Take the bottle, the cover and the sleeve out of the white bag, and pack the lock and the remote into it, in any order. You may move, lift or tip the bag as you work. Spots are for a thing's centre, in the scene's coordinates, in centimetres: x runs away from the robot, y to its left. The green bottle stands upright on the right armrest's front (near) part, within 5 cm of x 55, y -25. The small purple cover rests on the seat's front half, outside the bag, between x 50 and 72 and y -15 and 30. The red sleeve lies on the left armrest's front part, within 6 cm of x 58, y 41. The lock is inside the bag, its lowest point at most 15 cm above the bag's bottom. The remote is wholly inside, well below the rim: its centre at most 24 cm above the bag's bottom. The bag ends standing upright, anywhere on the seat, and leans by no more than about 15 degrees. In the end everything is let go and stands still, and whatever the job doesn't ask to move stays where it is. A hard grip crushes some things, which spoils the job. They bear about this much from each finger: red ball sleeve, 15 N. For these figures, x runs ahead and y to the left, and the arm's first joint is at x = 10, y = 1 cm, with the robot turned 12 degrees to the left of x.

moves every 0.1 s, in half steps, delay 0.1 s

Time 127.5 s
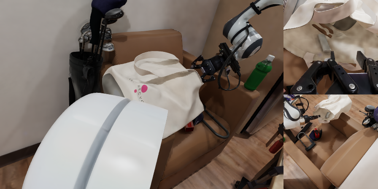C537 R566591414414533461450434556050e662471386

R524460519555464546500
R515460519557464547500
R507464517556464549500
R492466512558468550500
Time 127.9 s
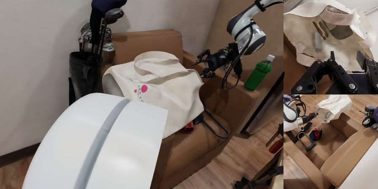C537 R568584416414526456460412525050e665471386

R481468506559472552500
R468468497559474552500
R460468491559474552500
R462474490551478546500
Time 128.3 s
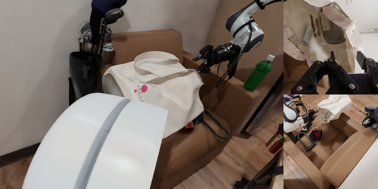C537 R564578416415520452482402492050e666472387

R468478493544480541500
R485488499528486528500
R497494505515490519500
R504498509505494512500
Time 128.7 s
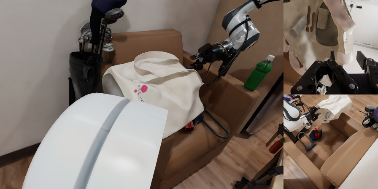C537 R559575413416517449497404474050e665473388

R508500511503496508500
R509502509501496507500
R507500508502496505500
R505500507
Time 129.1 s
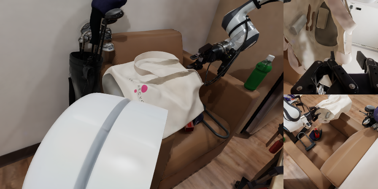C537 R559575414416516448499404472050e666475388

R502500505
hold
hold
hold
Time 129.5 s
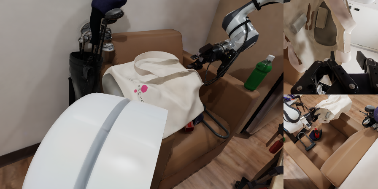C537 R560576415416514448501404472050e668476389

hold
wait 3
R488504489500500500500
R475506478502500501500
R454508463504500504500
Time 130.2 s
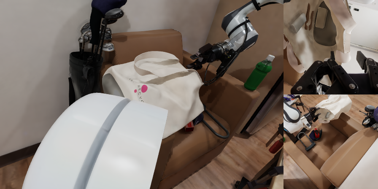C537 R559575414416514447502404472050e667477390

R437514452504500504500
R443516462
R445518467
R450516475502506501500
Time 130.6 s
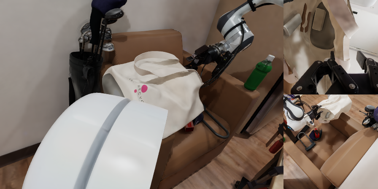C537 R551576408417513445505404471050e664477390

R456514480501508498500
R460514482501508498500
R465514485501508498500
R469514486501506498500
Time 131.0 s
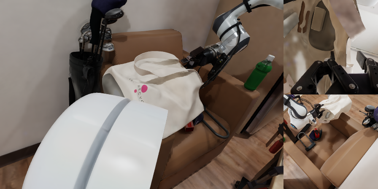C537 R546576405417512446505405470050e662478390

R472514488499506497500
R481512493499506497500
R480512495499506497500
R478512495501506498500
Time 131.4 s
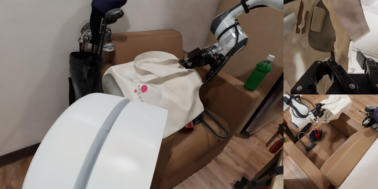C537 R544577403417512445505405470050e661479390

R476512494501508498500
R476512494501508498500
R480512495499506497500
R486510497499506497500
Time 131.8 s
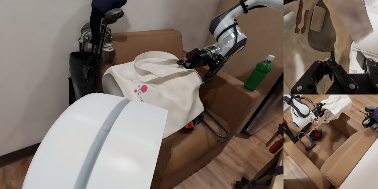C537 R542577402417512446505405470050e660479390

R488510501499506497460
R490510502499506497460
R490510502499506497460
R490510502499506497463
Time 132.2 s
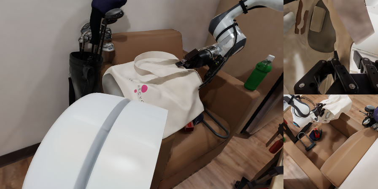C537 R542577402417512446505405470027e659479391

R491508500501506498473
R494504499500504500483
R497496496499502502488
R500494500499500502490
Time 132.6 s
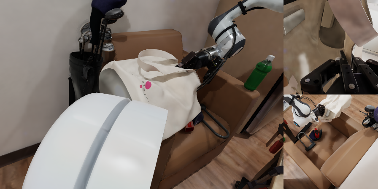C537 R540579401416514448503405470011e659479391

R504494502499500502490
R504494502500500500490
R504494502
R504494502
R504494502
R504494502
R504494502
R504494502
R503494499
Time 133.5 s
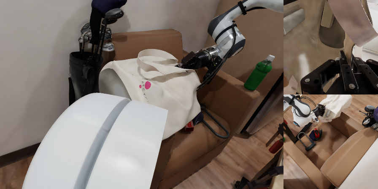C537 R540579402415514448503405470011e659479390

R503496499
R502498496
R502498496
R502500496
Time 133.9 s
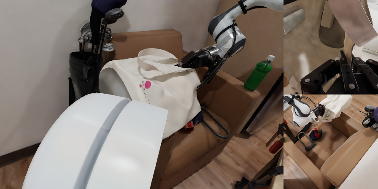C537 R540579402415514448503405470011e659479390

hold
hold
hold
R500476500
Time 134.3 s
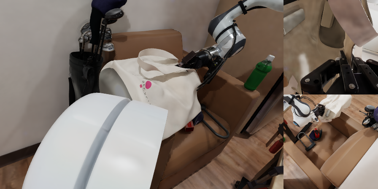C537 R541579402416514448503405470010e659478390

R500454500
R503434504503498499490
R506420505506494496490
R513412513520484492490
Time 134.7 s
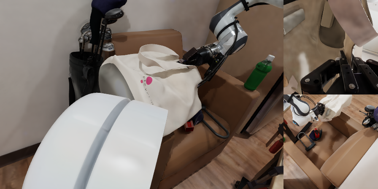C537 R541572403416513448505405469010e659474387

R519410521532476489490
R525412526543468486490
R526414533548466484490
R523420539551466483490
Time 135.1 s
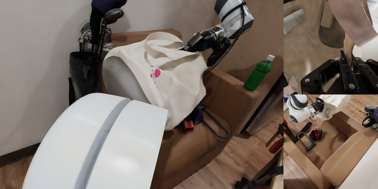C537 R544558406423525441507412453010e659465380

R520426544551466483490
R515440546551464483490
R512450551551464483490
R509464554553466484490
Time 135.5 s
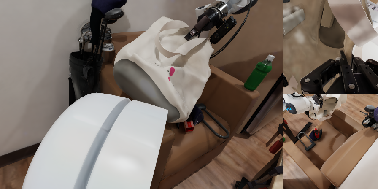C537 R548547410437546437513426433010e657457373

R505474556552466486490
R503482560552466486490
R501486564553466489490
R500490567553464489490
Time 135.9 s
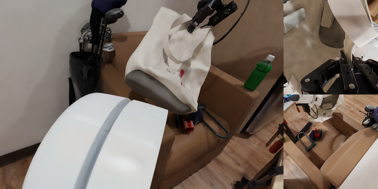C537 R550542416452565442520444420010e654455370

R499492569554464491490
R496496570554462491490
R494496569555462492490
R489500571555462492490
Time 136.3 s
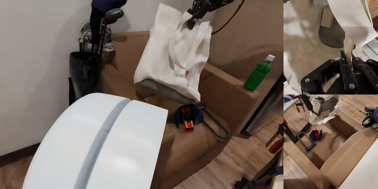C537 R551541422466581452533462413010e651455368

R483500572557462493490
R475504577557462493490
R469508579559462494490
R460512578558462496490
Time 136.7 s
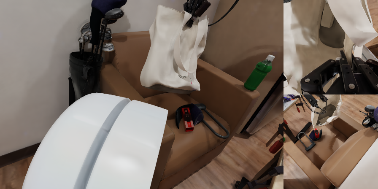C537 R551540428478592468547481414010e647454366

R456516578558462496490
R452518577558460496490
R449518575559460494490
R450518567551464497490
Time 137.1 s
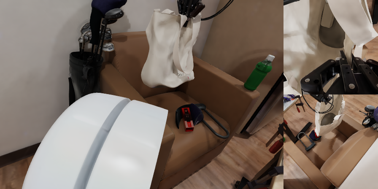C537 R547542436487599490561500421010e644454364

R452518559544468498490
R463516546531478500490
R471512539521484502490
R475510532513488505490
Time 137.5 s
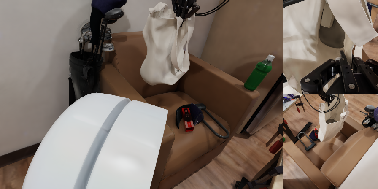C537 R544544439491600503569508428010e641455363

R476508530511490505490
R474508529511492505490
R473508527511492505490
R476508521509494505490
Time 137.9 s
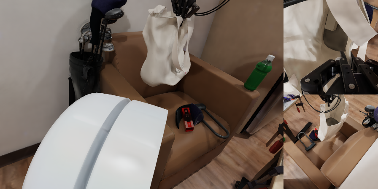C537 R544544441490599505570511430010e641455363

R481506515505496503490
R488504510
R494500508
R496496504
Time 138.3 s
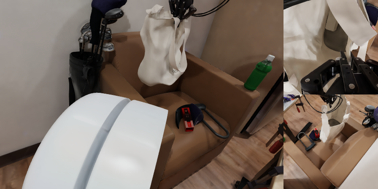C537 R542545443489599507572513432010e640456364

R498496504
hold
hold
hold
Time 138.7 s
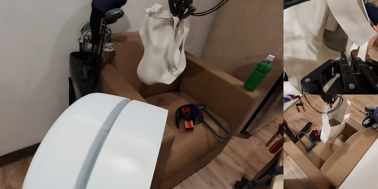C537 R541544444488599508571514431010e640456364

hold
hold
hold
hold
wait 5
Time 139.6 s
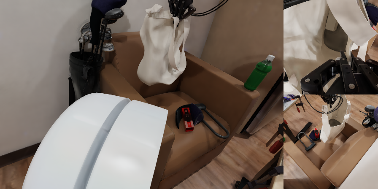C537 R541545443489599507572513431010e639457365

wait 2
R490512502504498502490
R480524503507498504490
R464548509513496509490
R453568514519494512490
R453592512519496512490
R460604509515498510490
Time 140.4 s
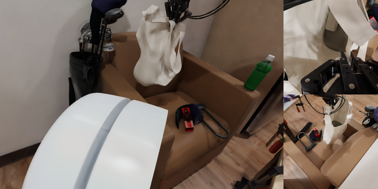C537 R536552445485598514574520436010e637459366

R470614505510502507490
R476618503506504505490
R480620503504504506490
R483620503504504506490
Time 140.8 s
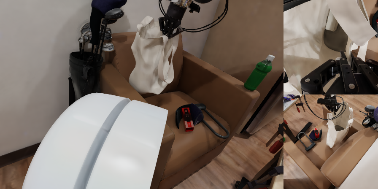C537 R532569446484597517574523437010e633465370

R483618503502504505490
R483618503502504505490
R481610502502504505490
R478602504504504506490
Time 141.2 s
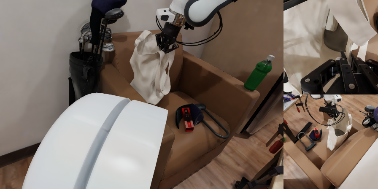C537 R532588445484597517575523437010e629473374

R477596506504504506490
R477594506504504506490
R479578505502504505490
R479562505502506505490
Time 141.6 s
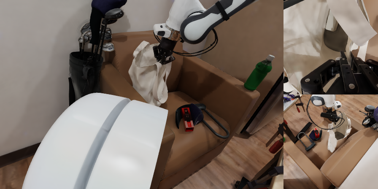C537 R531602445484597517575523438010e625481377

R481544506502506505490
R483534507504506506490
R486528506503504508490
R488530505503504508490
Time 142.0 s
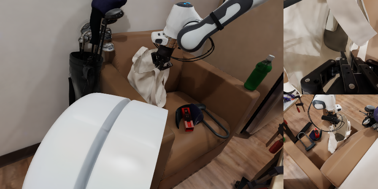C537 R530608445484597517575523438010e623486378

R490522502502504505490
R492516503502504505490
R490508502502504505490
R491506500502504505490
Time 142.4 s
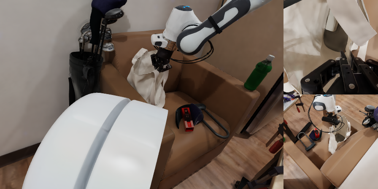C537 R529610446484597517574524438010e622487379

R492504498502504505535
R492504498502504505535
R494504499500504504535
R499508497499502502525
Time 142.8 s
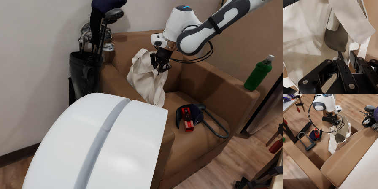C537 R528610446482597518573526437030e622488379

R502508496499502502515
R502506496500502500506
R504504497
R504502497
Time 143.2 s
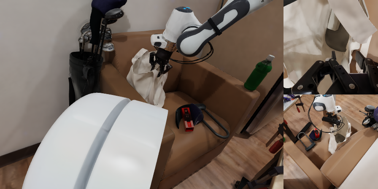C537 R528611446482597518573526436046e622488379

hold
hold
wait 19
R504482496
R508462493
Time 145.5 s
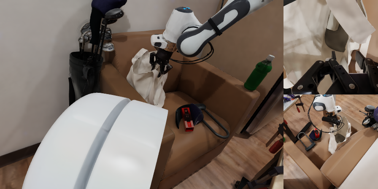C537 R528611446482597519573526436046e622487378

R513432487
R519406480
R531396471496504500500
R540394460494508499500
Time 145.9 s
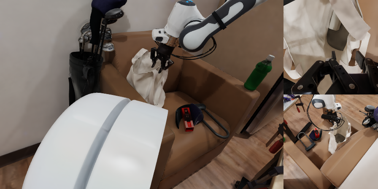C537 R529600445481596521572528437046e625480376

R553418444488532501505
R561442432486554502505
R567466422483568503508
R572478420483576503500
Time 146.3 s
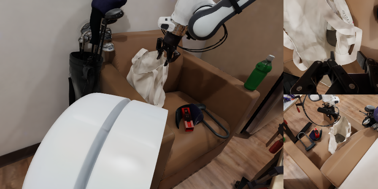C537 R536589439484597521557526422051e629468370

R573486423485578503508
R570490428487580504505
R565496439488580505505
R558500447487580507500
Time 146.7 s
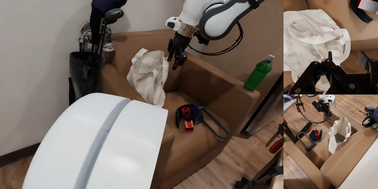C537 R547589429492598520520521404060e631460362

R551508456487580507500
R548512464489580508500
R545520469489580508500
R544524471489580508500
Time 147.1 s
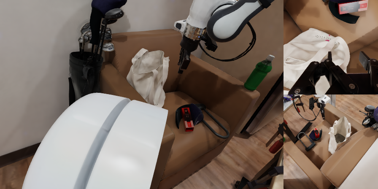C537 R556591424498598517478516404060e631456358

R541528472487580507500
R540528473487580507500
R540528473489578508500
R539528475489578508500
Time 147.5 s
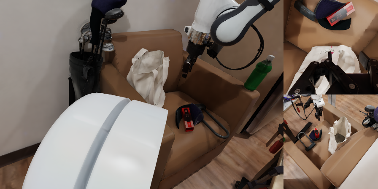C537 R565595421501599512440511421060e631455356

R538530474489578508500
R538530474489578508500
R532534476489578508500
R530536477489578508500
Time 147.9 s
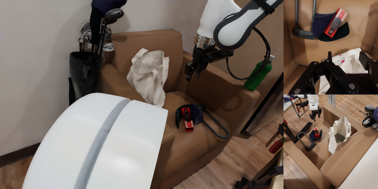C537 R573600418503600507412506452060e631455356

R523540480489578508500
R518544482487578507500
R517578484490556506500
R519610485494534504500
